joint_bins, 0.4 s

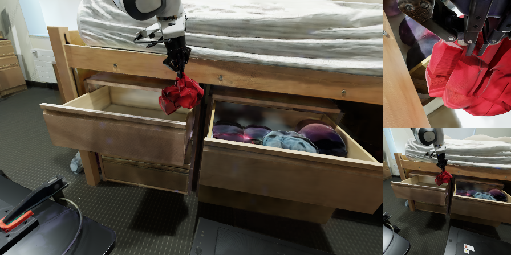R joints 13 38 -26 -104 38 156 68, 720 -154 -302, 37 -4 -93, -89 29 -36, 10. Camera 36 -457 -126, 83 29 -48, 37 -93 7

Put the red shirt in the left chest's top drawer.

143 124 128 122 123 132 135 0
